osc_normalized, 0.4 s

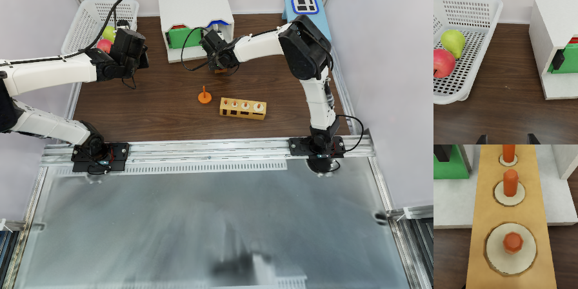R 396 -52 47, 69 6 -72, 11 -99 3, 52. L 317 255 171, 85 12 -51, 13 -99 -2, 30. Camera -291 -23 746, 39 -1 -92, -3 -100 0

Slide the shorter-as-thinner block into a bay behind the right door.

[0.024, 0.051, -0.005, 0.000, -0.004, 0.004, 0.75, 0.000, 0.000, 0.000, 0.000, 0.000, 0.000, 0.32]
